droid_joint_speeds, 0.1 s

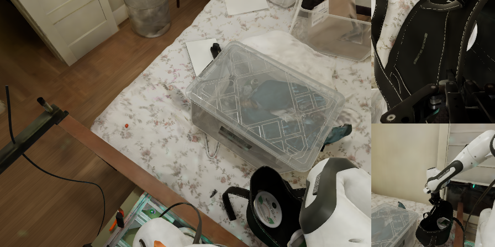R joints -5 -12 -33 -142 -24 127 -111, 322 -307 279, -15 -14 -98, -99 1 15, 6. Camera 84 53 965, 35 24 -91, 57 -82 0

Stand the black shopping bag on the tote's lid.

[-0.01, -0.07, 0.02, 0.01, -0.02, -0.06, -0.01, 1.00]
